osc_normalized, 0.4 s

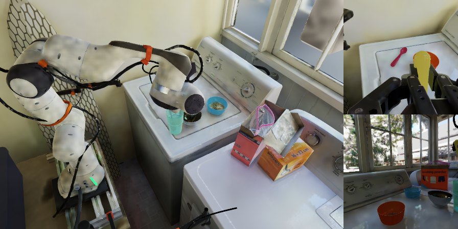R 485 1 298, 26 88 -39, 96 -28 2, 20. Camera 90 -729 899, 33 63 -70, 89 -46 0

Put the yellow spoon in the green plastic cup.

[-0.037, -0.033, 0.004, 0.033, 0.000, -0.008, 0.99]
